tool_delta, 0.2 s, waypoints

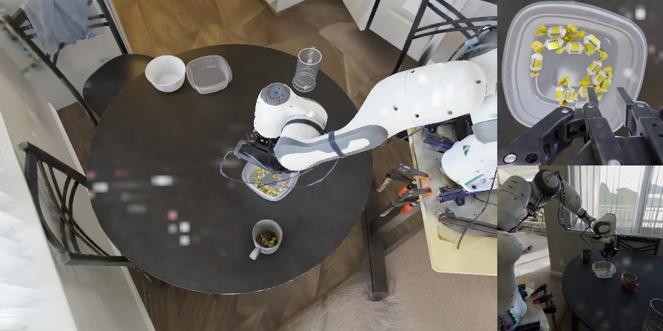R 43 937 497, -5 100 1, -89 -5 45, 24. Camera 1053, -1 89 46, 100 1 0

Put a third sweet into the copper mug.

R513501555499498503501
